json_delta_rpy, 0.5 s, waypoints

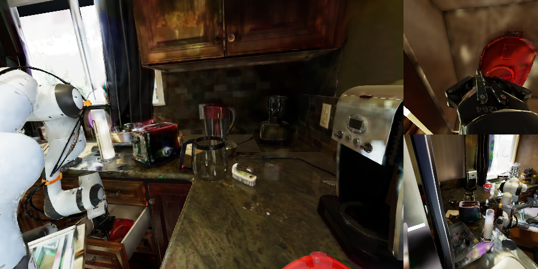R 139 400 52, 3 -12 -99, 72 69 -7, 5. Camera 229 -405 733, 50 82 -27, 84 -53 -6

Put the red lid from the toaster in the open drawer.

{"arm": {"position": {"x": -2.9, "y": 0.8, "z": -0.3}, "rotation": {"roll": -0.2, "pitch": 0.3, "yaw": 0.0}, "grip": 0.00}}
